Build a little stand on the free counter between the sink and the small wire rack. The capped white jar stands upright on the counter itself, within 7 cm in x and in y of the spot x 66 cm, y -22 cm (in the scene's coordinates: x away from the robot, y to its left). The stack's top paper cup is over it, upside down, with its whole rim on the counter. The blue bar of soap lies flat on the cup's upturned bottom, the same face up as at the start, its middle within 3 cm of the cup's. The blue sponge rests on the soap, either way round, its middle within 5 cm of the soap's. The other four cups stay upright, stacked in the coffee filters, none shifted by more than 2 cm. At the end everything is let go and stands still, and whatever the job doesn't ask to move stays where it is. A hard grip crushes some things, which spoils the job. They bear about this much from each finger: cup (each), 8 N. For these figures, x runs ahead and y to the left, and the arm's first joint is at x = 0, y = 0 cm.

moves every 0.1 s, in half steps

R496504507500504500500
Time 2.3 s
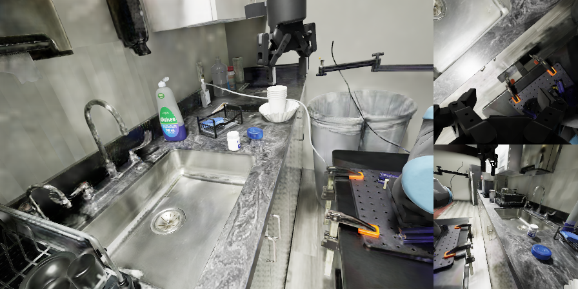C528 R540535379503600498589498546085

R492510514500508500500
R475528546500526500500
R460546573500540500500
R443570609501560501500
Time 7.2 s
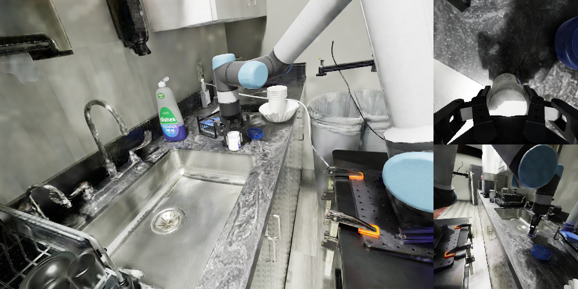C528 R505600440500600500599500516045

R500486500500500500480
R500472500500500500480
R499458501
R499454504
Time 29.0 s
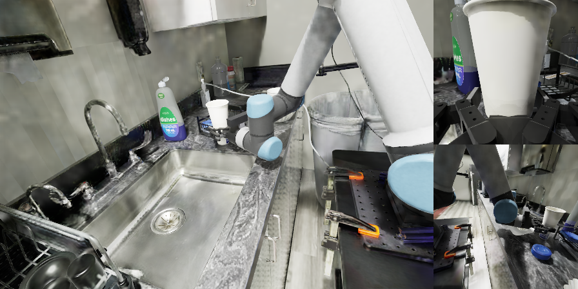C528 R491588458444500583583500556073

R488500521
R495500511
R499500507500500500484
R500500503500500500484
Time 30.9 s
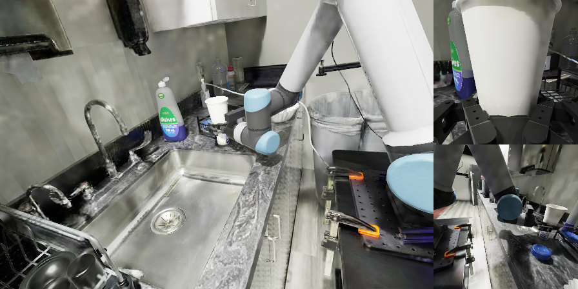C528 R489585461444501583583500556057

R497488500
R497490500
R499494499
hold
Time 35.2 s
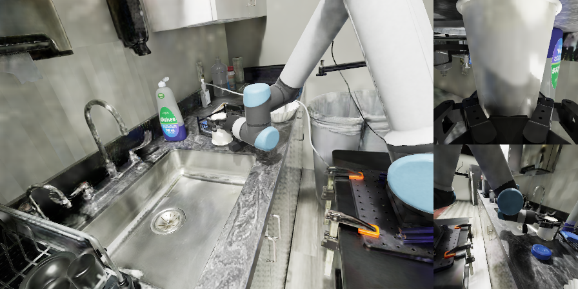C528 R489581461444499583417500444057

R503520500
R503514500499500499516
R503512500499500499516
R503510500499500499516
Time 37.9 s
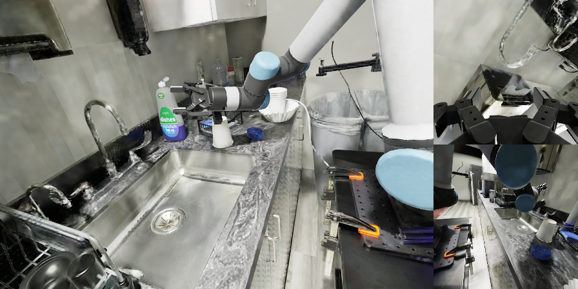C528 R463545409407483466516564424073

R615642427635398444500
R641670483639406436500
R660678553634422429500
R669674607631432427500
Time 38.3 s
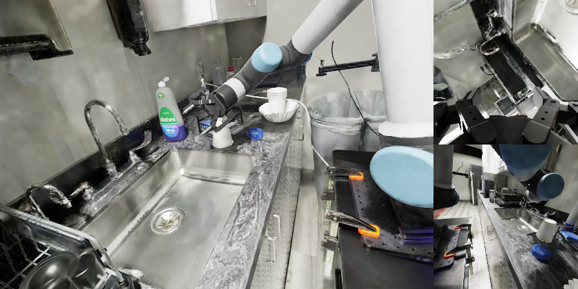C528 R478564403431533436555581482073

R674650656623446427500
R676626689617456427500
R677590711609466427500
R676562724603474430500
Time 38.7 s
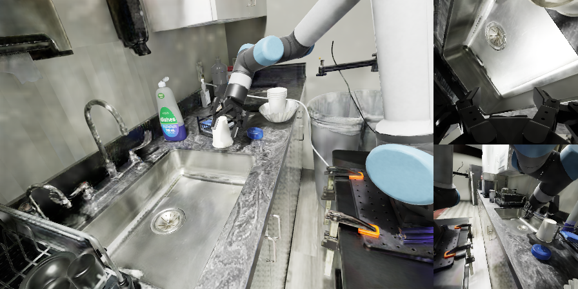C528 R499582422461579452576557532073

R673530727596480432500
R670508727591486435500
R645498698577492443500
R624496669563496452500
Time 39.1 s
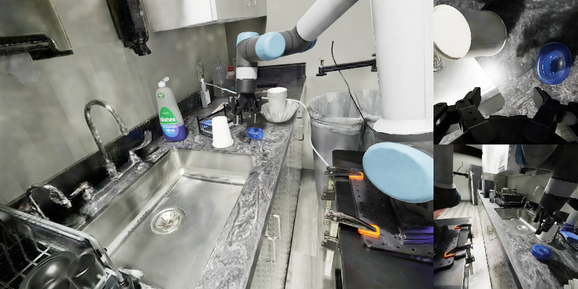C528 R519586448488598484583519552073

R586498618546498467500
R555504578529500478500
R531504546517500488500
R516504524508500494500
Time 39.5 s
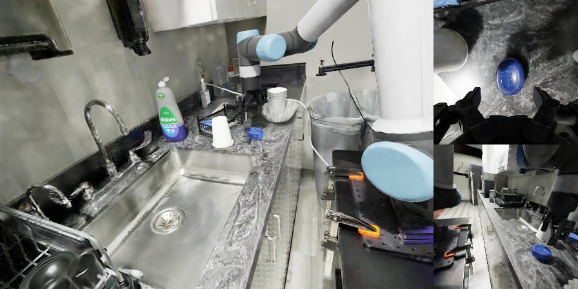C528 R528586459499600499584501554073

R507504513
R503502506
hold
hold
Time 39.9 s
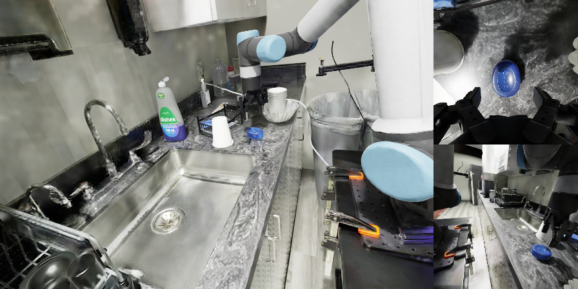C528 R528587460500600500584500554073

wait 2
R500508500
R500514500
R500540500500504500500
R500562500
R499584499500506500500
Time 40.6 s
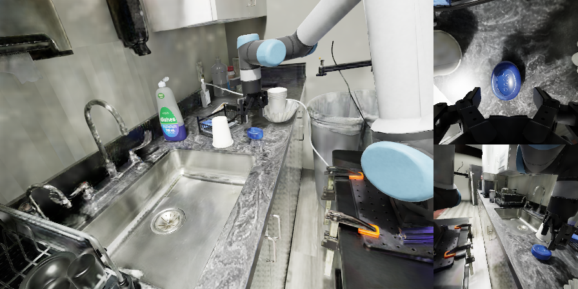C528 R528590461500600500585500553073

R499600499500506500500
R500596497
R500586497
R500564497
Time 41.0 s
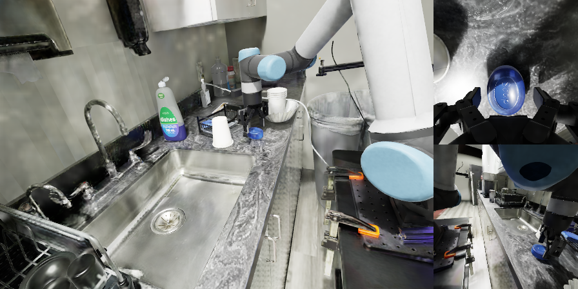C528 R528602461500600500586500552073

R500544497
R500526497
R500514497
R500508497500500500462
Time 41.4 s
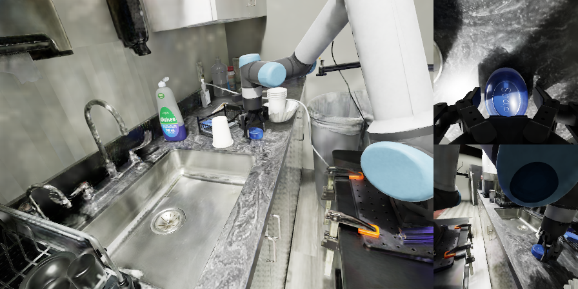C528 R528606461500600500586500551073

R500504497500500500462
R499502499500500500462
hold
R500498500500500500471
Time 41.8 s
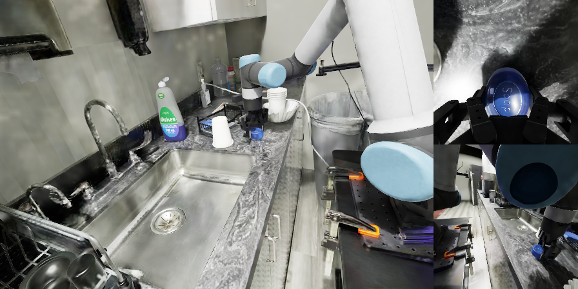C528 R528606461500600500586500551053

R500498500500500500481
R500494500500500500481
R500490500500500500481
R500474500
R500460500
R499444501
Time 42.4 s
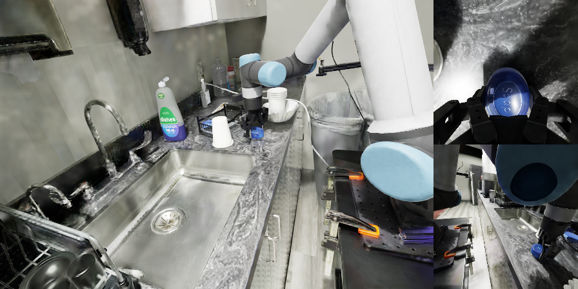C528 R529606460500600499586500551053

R497434503
R497438503
R497448506
R497462506
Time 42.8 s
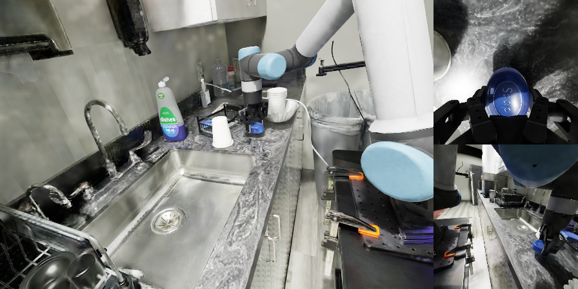C528 R529599460500600499586500551053

R497472506
R497480506
R497484506
R499486504
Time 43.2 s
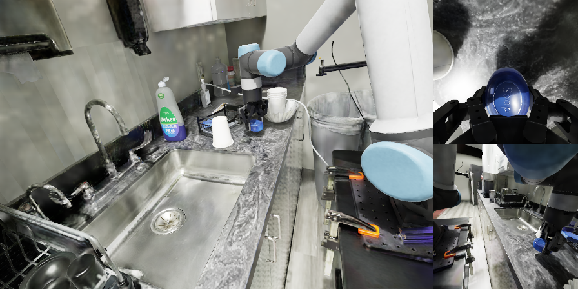C528 R529597460500600499586500551053

R499490504
R499496501
hold
hold
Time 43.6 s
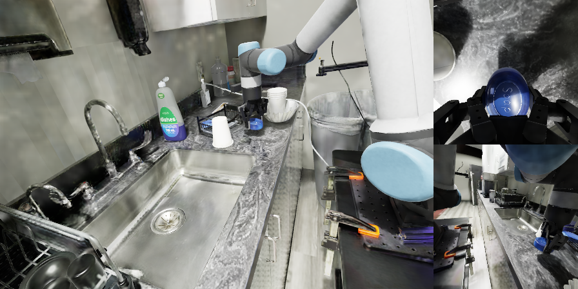C528 R528596461500600500586500551053

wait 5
R501504499
R501504499
R497496497
R491490497
R474460495499496499490
R456432494500494500490
R433394491500490500490
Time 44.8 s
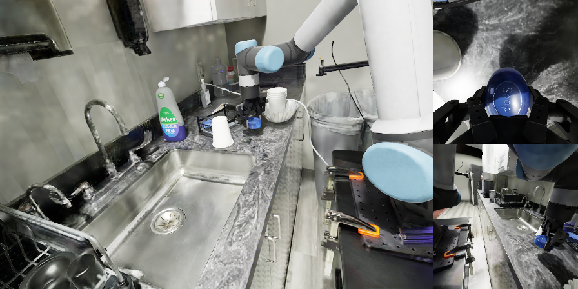C528 R526593460500600499585500552053

R415366488500488500490
R398362482500486500490
R386366480501486501490
R372404474501486501490
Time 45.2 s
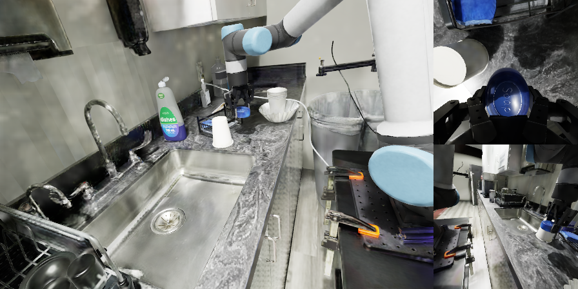C528 R516580458501600499583500556053

R362442473501486501490
R372484474501488501490
R386516477500488500490
R416530483500492500490
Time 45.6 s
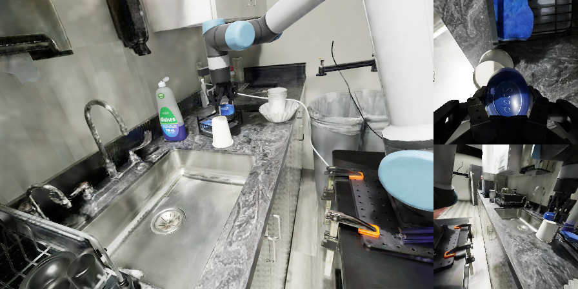C528 R499575455500600500579500561053

R445534488
R467528494
R482520499
R490512502
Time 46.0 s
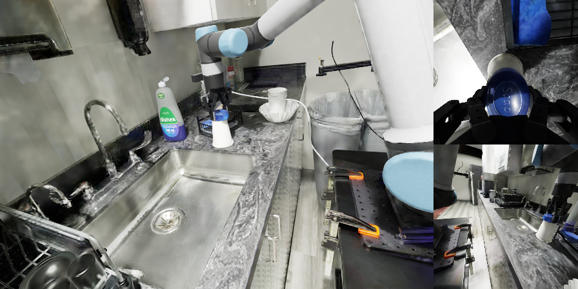C528 R495579453500600499578500563053

R494506503
R497502503501500501518
R499500501500500500518
R499500501500500500518
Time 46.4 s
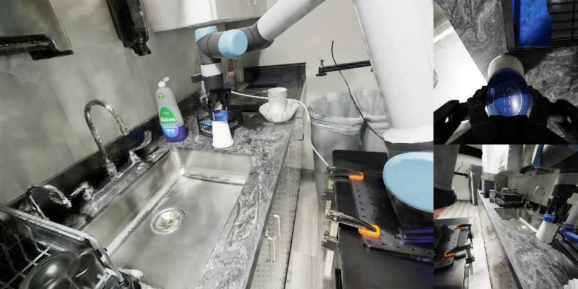C528 R494579454500600500578500563054

R500500500500500500518
R500500500500500500517
hold
hold
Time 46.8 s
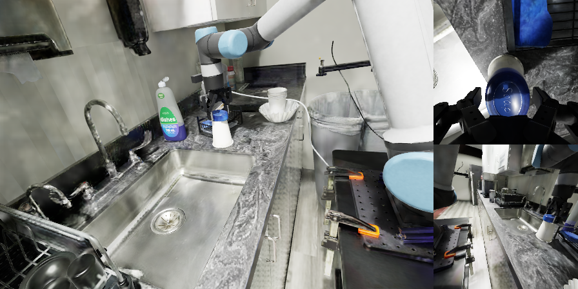C528 R494579454500600500578500563071

hold
R500492500
R500486500
R500470508496500501500
R500452517493500504500
R501448545480500512483
R503446569469498520483
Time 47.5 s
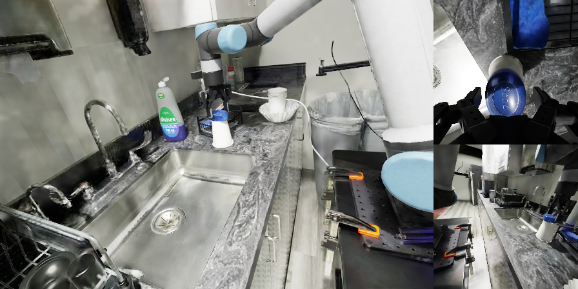C528 R494575456499600496578504563071

R505464599457498528483
R508482619447498535490
R510506631440498539491
R510524637436498541500
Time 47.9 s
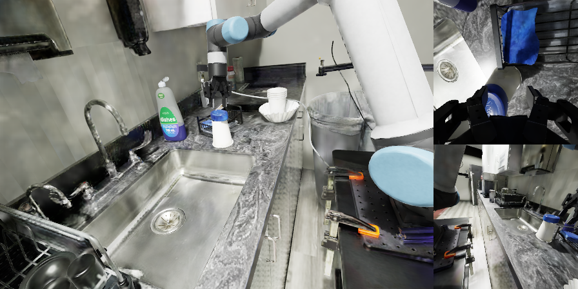C528 R494573468486596475575526561054

R510536631440498539500
R511542621444498538500
R510536596457500531500
R509528572467500523500
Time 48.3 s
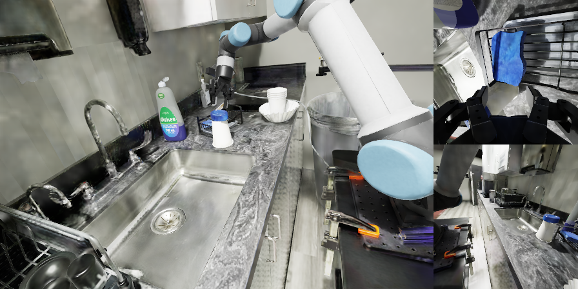C528 R495577483473584454569551552054

R507518545479502516500
R505512527489500509500
R503506514493500504500
R503504508
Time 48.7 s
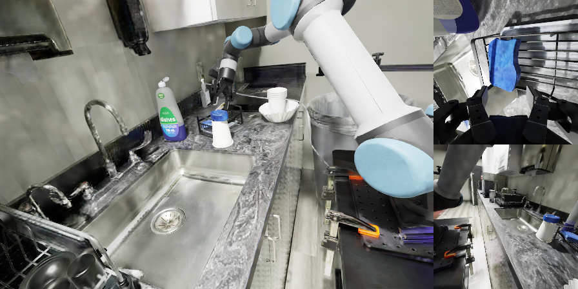C528 R496579487469580448566557548054

R503502506
R501500504
hold
hold
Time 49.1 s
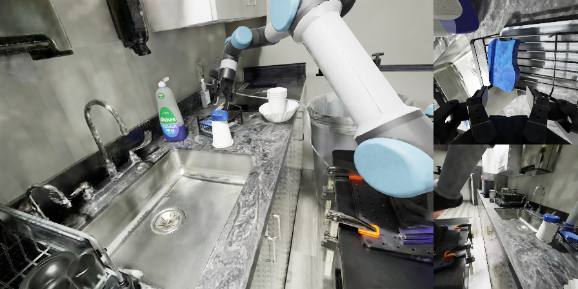C528 R496579487469579448566558548054

hold
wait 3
R500504497
R499508496
R494522489
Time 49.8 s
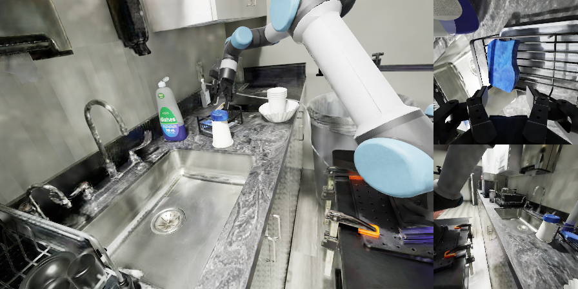C528 R496579487469579448566558548054

R490536482
R484548473
R481558468
R481558465
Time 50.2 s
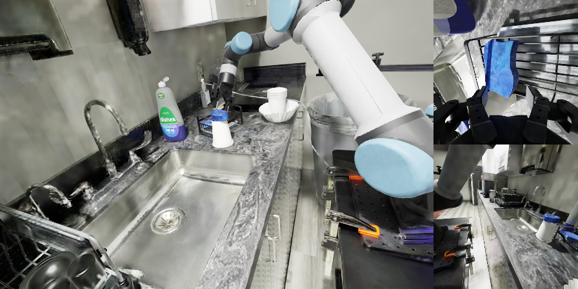C528 R494585485469579448566558548054

R479556464
R480546466
R480538466
R481528471
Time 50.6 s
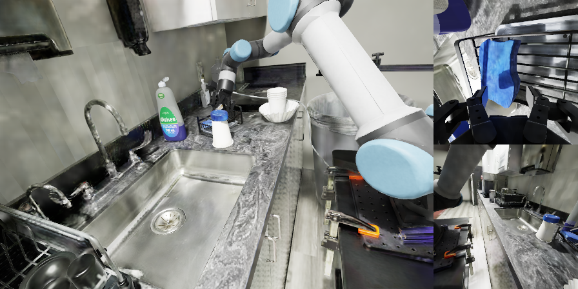C528 R492591481469579448566558548054

R483520475
R485512480
R490506485
R491500489
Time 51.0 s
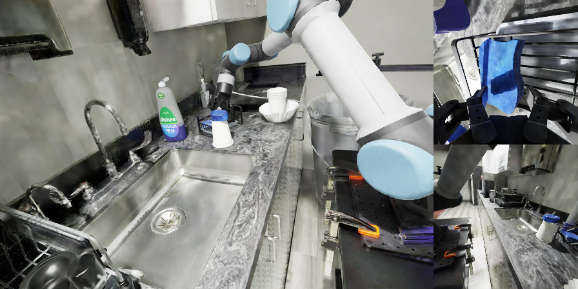C528 R491593479469579448566558548054

R494496492499500501500
R494486494493502507500
R494476497489504512500
R494466500481506520500
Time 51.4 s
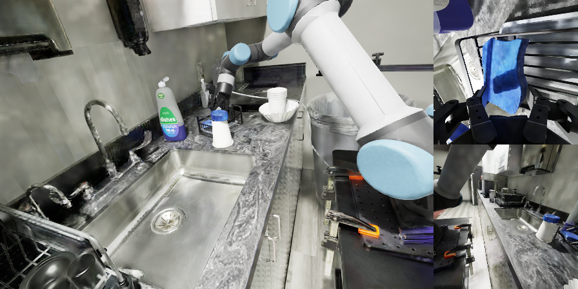C528 R490592479467578447565560547054

R496460504475508526500
R497462506471508530493
R500464508471508533493
R503474511475508529483
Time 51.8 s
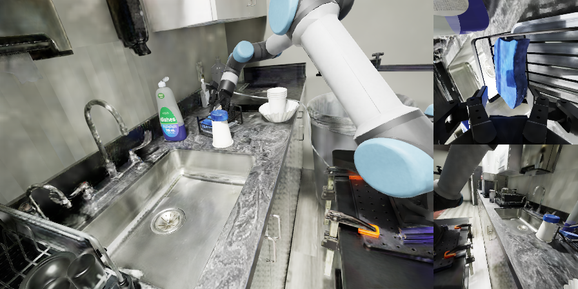C528 R490587479456566439558572537052

R506482511481506523483
R509492511486504514476
R509498511492502509479
R509500508496502504475
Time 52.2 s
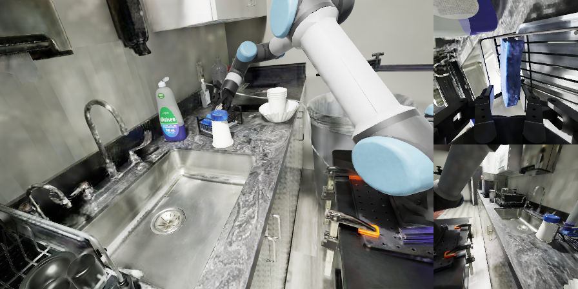C528 R491586481450559436553579531034

R509498508497502503479
R513488510499500501473
R514478511499500501478
R520460517499500501483
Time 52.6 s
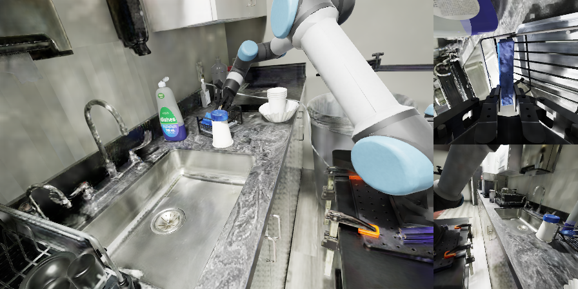C528 R492585482450558436553579530017

R524446521499500504487
R525426524496502510493
R526408525496502516493
R520404519496504518493
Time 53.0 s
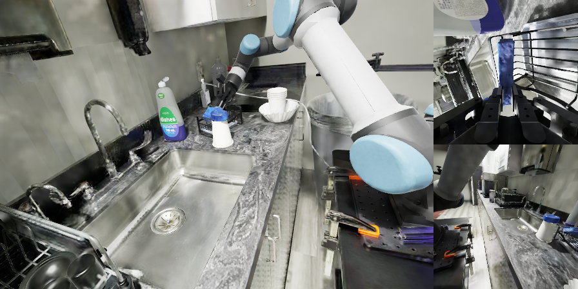C528 R495578484447555435550582528011

R516404515496504518490
R510424510497502514490
R506442506499502510490
R503460503500500506490
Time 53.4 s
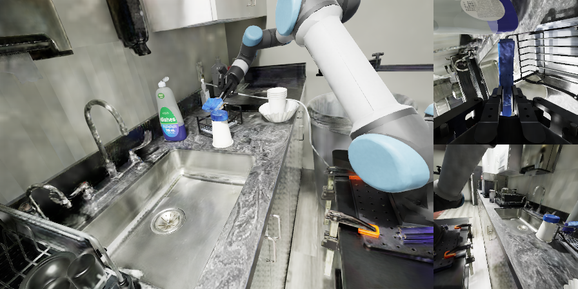C528 R496570486444550434546585526011

R501474501
R501480501
R501484501
R500488500
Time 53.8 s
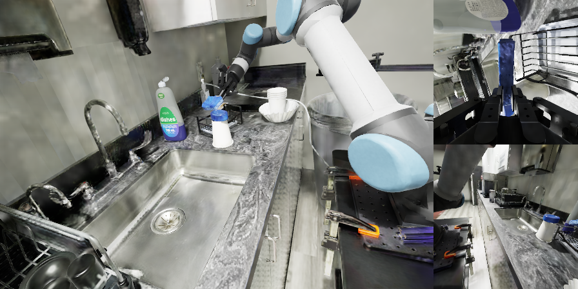C528 R496568486443549434545586526011

R500490500
R500492500
R500496500
hold
